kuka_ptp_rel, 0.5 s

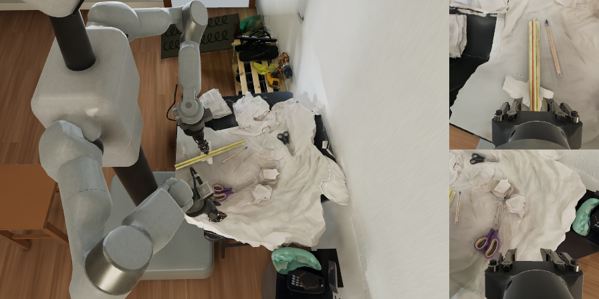R joints 61 29 -138 133 104 -5 31, 346 -204 155, 41 22 -88, 47 -88 0, 47. L joints -1 -50 81 -117 -138 -22 -72, 275 110 52, 16 7 -99, 39 -92 0, 42. Camera 347 -623 1239, 1 52 -85, 100 -1 0

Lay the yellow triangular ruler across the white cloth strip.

R: GRIP(47.1)
L: PTP_REL {A1 -7.67, A2 11.50, A3 1.93, A4 -10.98, A5 -2.13, A6 3.03, A7 -1.00}
L: GRIP(42.3)
